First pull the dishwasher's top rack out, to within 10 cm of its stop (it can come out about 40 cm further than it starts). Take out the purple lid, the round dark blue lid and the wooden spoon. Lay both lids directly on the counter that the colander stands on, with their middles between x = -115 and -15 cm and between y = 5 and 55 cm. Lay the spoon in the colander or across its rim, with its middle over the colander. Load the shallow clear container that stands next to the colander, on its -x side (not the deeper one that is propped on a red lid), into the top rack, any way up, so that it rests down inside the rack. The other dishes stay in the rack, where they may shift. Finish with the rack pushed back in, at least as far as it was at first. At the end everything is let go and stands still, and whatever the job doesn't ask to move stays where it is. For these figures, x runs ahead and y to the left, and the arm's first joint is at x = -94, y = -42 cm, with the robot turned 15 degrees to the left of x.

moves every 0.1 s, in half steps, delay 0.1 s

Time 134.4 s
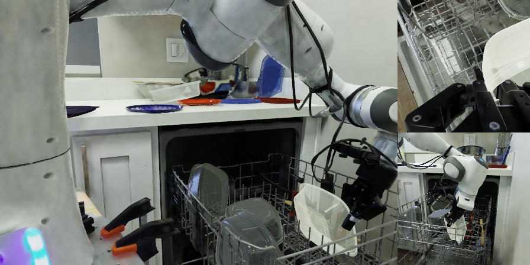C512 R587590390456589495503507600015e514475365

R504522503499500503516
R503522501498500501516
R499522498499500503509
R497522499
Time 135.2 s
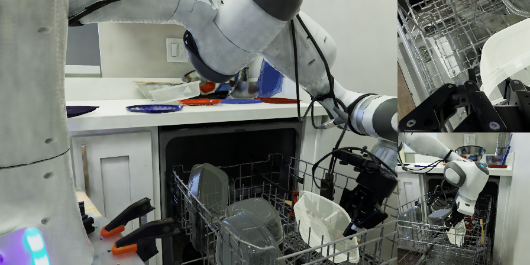C512 R587594391454589495503507600032e516480363

R503492501
R501496497
R503488496
R508478498
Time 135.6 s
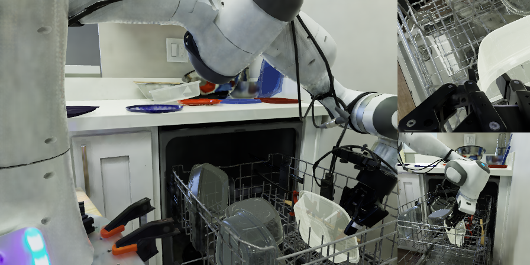C512 R588593391455589495503507600032e516480363

R518456500
R529436504
R533412504
R536394504
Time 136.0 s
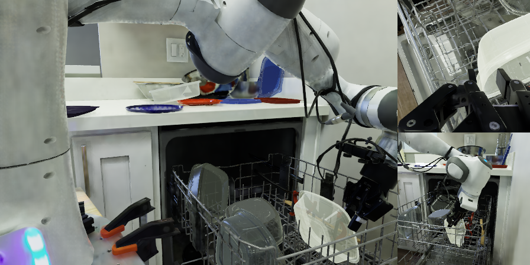C512 R591587391455589495503507600032e517479361

R528378502
R518368500e502414499
R505402497e498424505
R496438497
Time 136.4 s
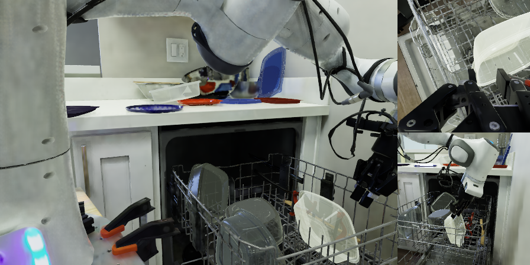C512 R596570392456590496503506600032e519475359

R487472497
R483494493
R483500493
R486498494
